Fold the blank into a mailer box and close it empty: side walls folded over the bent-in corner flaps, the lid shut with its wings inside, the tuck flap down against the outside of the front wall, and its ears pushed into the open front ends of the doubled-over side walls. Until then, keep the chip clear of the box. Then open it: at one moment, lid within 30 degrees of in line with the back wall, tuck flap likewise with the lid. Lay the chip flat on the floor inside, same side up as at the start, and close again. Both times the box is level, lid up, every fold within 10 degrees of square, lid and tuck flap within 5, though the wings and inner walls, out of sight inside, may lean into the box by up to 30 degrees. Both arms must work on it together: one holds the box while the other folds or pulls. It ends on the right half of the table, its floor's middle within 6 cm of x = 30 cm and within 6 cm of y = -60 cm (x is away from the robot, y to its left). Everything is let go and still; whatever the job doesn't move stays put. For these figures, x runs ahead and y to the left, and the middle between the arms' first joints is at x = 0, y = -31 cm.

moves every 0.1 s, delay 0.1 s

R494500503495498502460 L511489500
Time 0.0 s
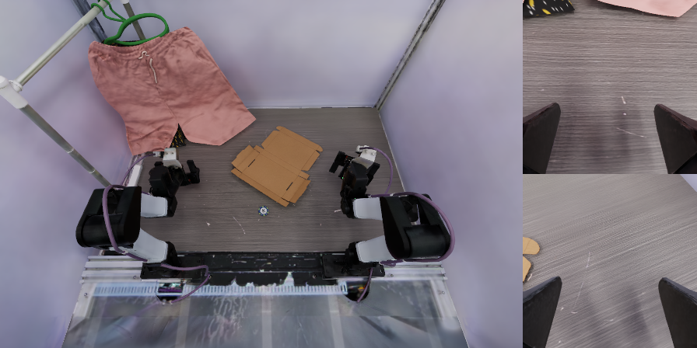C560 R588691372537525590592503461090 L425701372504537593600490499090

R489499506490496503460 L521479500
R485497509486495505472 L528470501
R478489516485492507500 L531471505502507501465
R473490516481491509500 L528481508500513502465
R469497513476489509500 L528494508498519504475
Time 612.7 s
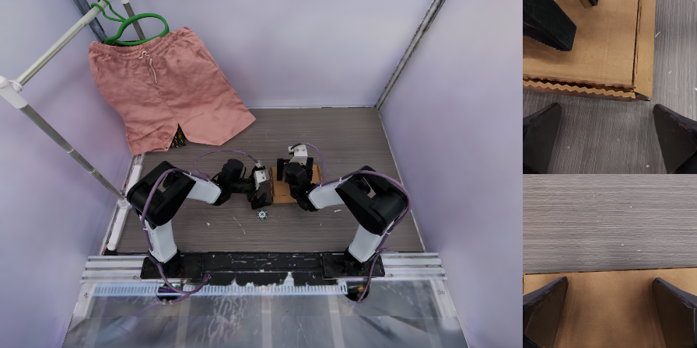C560 R531702374501541591600495501078 L508708347589543516518499402088

R500464503498498498500 L493489500498501502500
R497464508502499501500 L494480504499501501500
R494463512505500504500 L495475507501501499500
R491463516508500506500 L499477509
R490463518509500507500 L505480509503504494495
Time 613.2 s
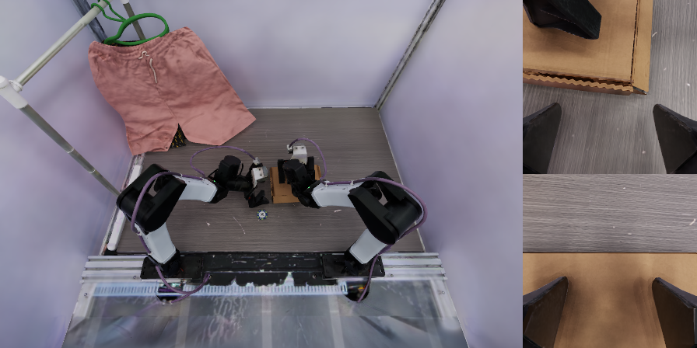C560 R533701371503549587599489503078 L505702347588544516518498402088

R490463518510500507500 L508484509503505492495
R490463518510500508500 L509486509503506491492
R490463518510500508500 L511486510504506490492
R490463518510500508500 L512487511504507489492
R490465517510500507500 L511491510504506491492
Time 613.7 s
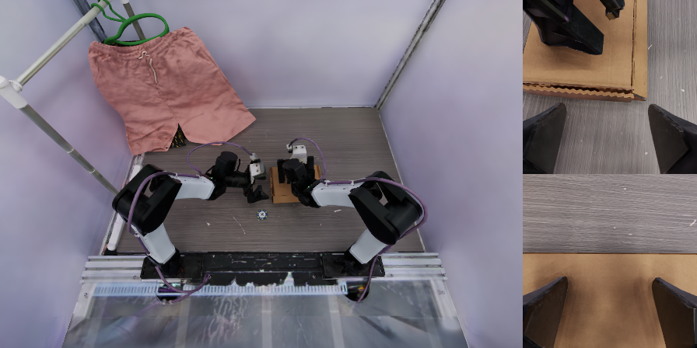C560 R532699371502548588599490503078 L506698349592537512513499401076

R493472513508500506500 L510493511503506491492
R497484508505501504500 L510494511502505490492
R500494504502501502500 L508496511502504493492
R500499503 L506500510500502496492
R500499503 L505499508500501497492
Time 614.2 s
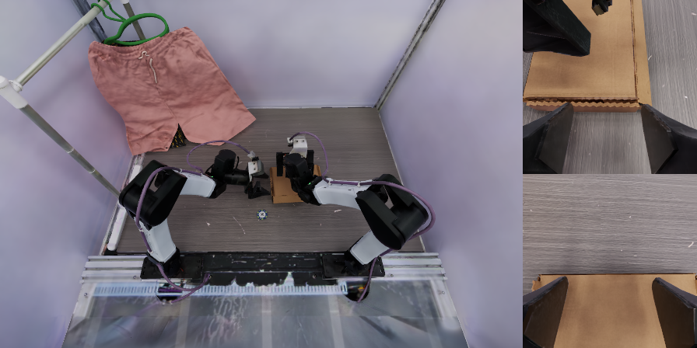C560 R530693374500543590600494503078 L507697350595530508508500400062

L505499507500500498492
L504501507500500498492
L504502506500500499494
R500502499 L504502506
R500503499 L504502506
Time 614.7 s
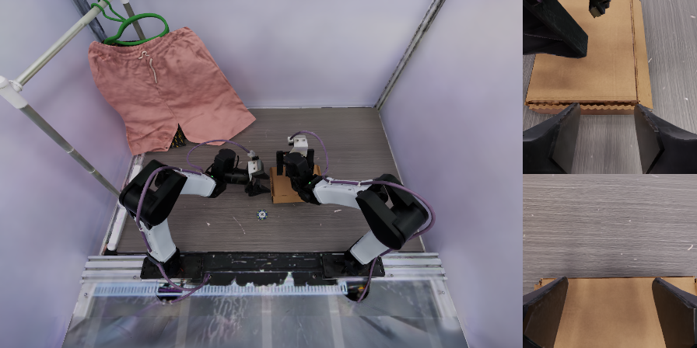C560 R530692375500542591600495503078 L508696351595529507508500400052

R500503499 L503502506
R500502499 L502501504
R500502499 L501499502
R500502499
R500503499
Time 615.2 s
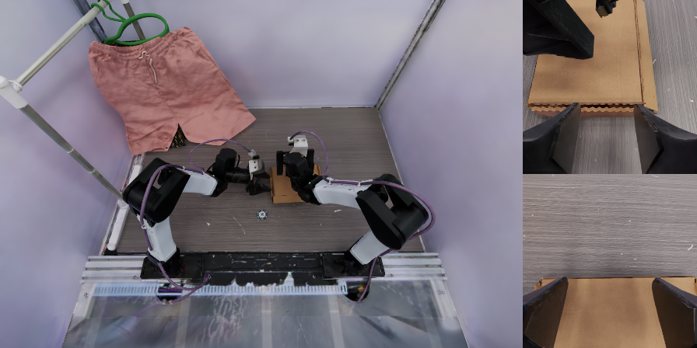C560 R530692375500542591600495503078 L509697352596528507508500400052

R500502499
R500502500
R500502500
R500502499
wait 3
R503501494499496493495
R505501488499492485495
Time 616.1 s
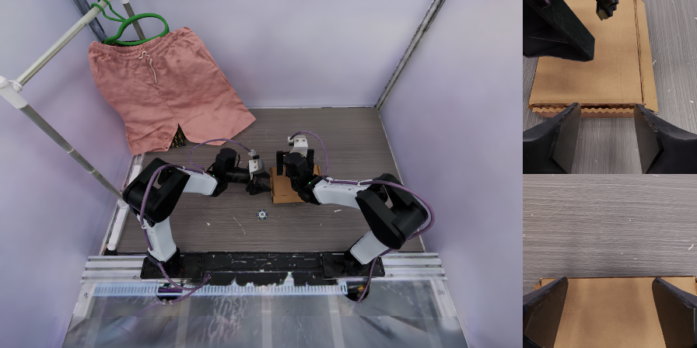C560 R530692375500542591600495503077 L509697352596528507508500400052

R507502482498488479490
R510502477497485475490
R512503472496484473490
R514505469495483471490
R514508469494483470490
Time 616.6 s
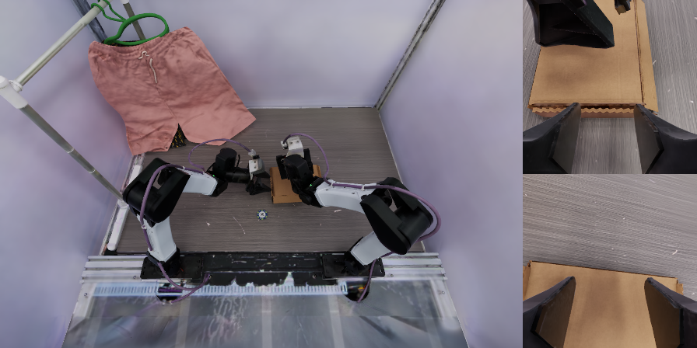C560 R532690371497543590595473516060 L509697352596528507508500400052

R514510468493483469490
R515511468494483470494
R515510468494484470500
R516510468494484471500
R516509470495485471500
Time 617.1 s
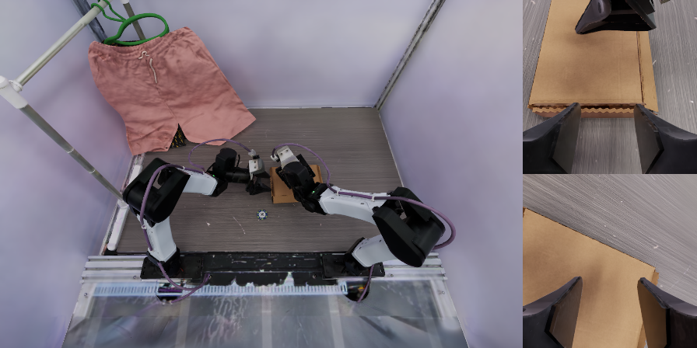C560 R534690363493548588579449534050 L509697352596528507508500400052

R519509470495485471500
R520510470495486471500
R521510470495486471500
R520509470495486471500
R521510470495486470500
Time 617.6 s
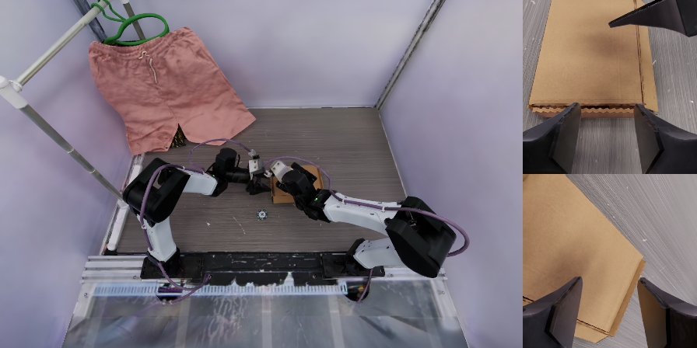C560 R536690356491552585555432548050 L509697352596528507508500400052

R522510471495486470500
R523511471495486470500
R524511471495486470500
R523510471496486470500
R524510471496486470500
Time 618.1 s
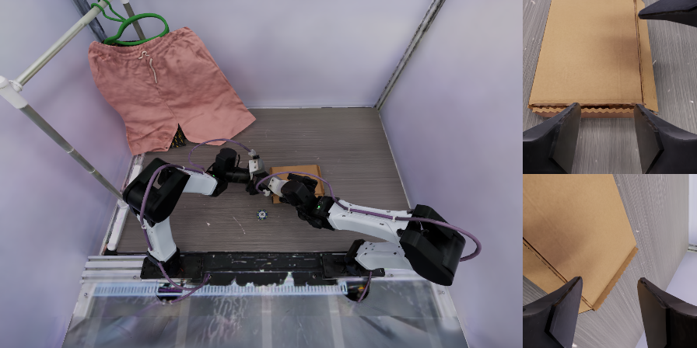C560 R538690348492557582526422557050 L509697352596528507508500400052

R522509472497487471500
R521509474497488473500
R517513480498492481500
R515518485499496488500
R515523489500499492500
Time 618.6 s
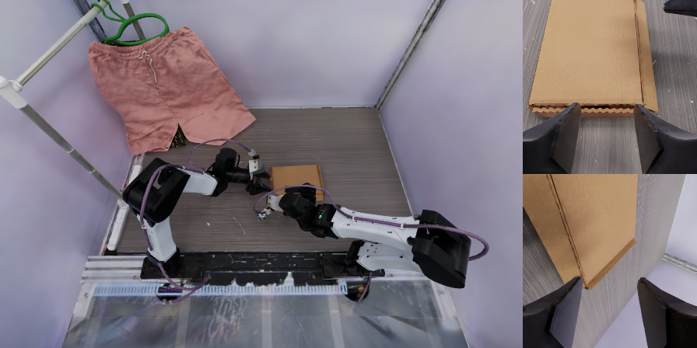C560 R540691342492560580502420560050 L509697352596528507508500400052

R512525490500499494500
R509525492500499495500
R507524492501500497500
R506522495
R506520497
